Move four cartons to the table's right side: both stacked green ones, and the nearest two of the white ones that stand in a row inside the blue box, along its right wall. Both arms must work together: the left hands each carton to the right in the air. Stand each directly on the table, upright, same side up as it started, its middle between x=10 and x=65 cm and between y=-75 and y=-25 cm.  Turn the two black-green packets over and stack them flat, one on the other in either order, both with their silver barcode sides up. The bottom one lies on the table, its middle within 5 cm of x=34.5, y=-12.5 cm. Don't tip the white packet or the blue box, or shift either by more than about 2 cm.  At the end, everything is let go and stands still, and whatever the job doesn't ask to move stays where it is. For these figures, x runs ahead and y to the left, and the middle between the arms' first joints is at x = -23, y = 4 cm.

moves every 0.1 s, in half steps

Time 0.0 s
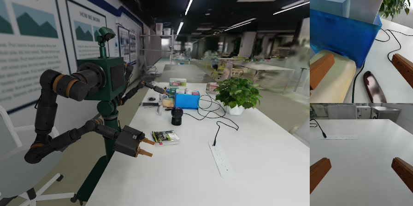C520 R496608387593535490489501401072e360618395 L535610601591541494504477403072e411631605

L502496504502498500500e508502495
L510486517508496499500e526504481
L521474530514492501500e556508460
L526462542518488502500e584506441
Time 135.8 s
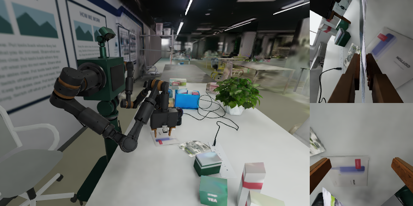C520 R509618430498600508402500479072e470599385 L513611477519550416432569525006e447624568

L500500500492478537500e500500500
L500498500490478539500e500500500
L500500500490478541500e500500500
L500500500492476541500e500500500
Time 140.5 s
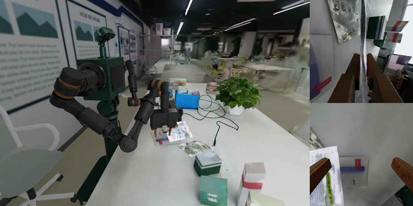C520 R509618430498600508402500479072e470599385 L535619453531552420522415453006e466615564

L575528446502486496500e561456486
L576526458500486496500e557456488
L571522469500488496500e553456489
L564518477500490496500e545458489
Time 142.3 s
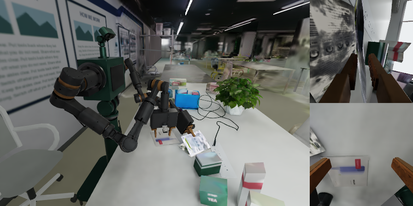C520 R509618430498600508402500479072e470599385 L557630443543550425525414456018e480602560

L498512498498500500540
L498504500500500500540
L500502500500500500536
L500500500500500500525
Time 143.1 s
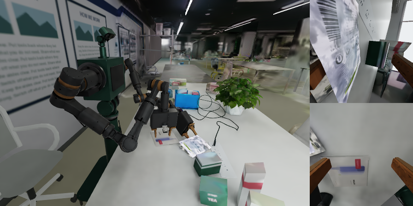C520 R509618430498600508402500479072e470599385 L557631443543550425525413457072e479603560

L490500517
L488500521
L486500524
L487502526
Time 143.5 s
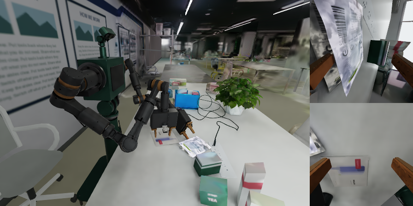C520 R509618430498600508402500479072e470599385 L554631447543550425525413457072e477607564

L486500524e479522512
L488498521e479520508
L491498511
L493492509
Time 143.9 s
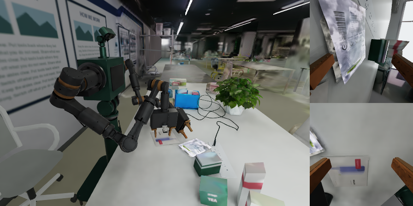C520 R509618430498600508402500479072e470599385 L552630451543550425525413457072e474610566

L493488513
L493482513
L493480511
L495476509
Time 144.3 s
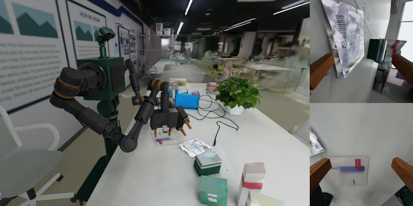C520 R509618430498600508402500479072e470599385 L551626454543550425525413457072e474612568

L495474509
L495474509e491502495
L497474508e491502493
L496486502
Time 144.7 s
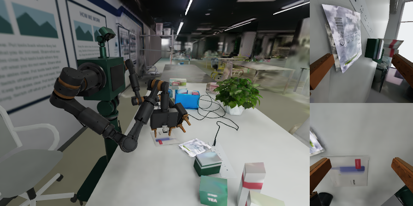C520 R509618430498600508402500479072e470599385 L550622456543550425525413457072e473612567

L500494500
hold
hold
hold
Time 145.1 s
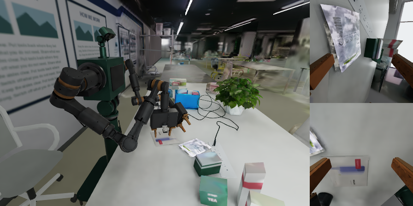C520 R509618430498600508402500479072e470599385 L550621456543550425525413457072e473612567

hold
hold
hold
hold
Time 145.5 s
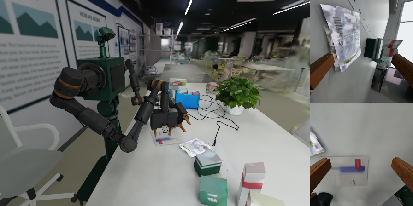C520 R509618430498600508402500479072e470599385 L550621456543550425525413457072e473612567

hold
hold
hold
hold
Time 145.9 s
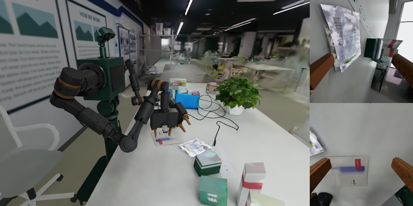C520 R509618430498600508402500479072e470599385 L550621456543550425525413457072e473612567

done
